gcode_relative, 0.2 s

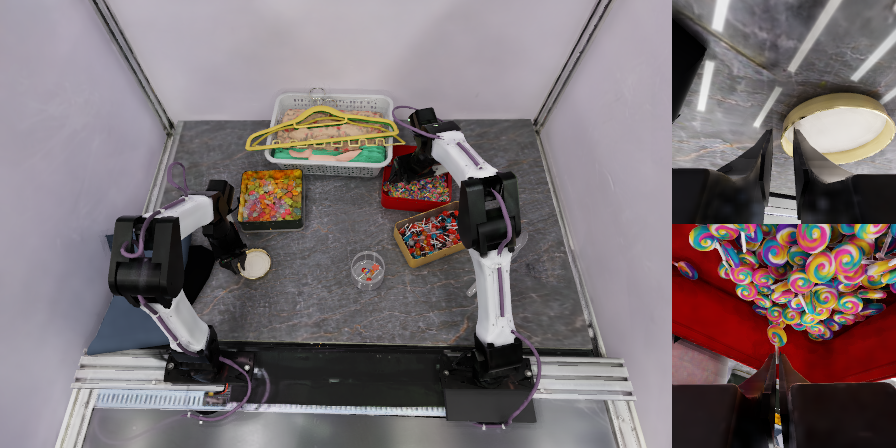R 487 -122 62, 23 22 -95, -91 -29 -29, 1. L 250 281 19, 0 0 -100, 45 -89 -1, 15. Camera -182 -24 989, 50 5 -87, 3 -100 -4

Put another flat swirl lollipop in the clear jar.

T1 G91 G1 X-11.0 Y-4.7 Z27.2 A0.6 B-1.3 C0.1 S0.0
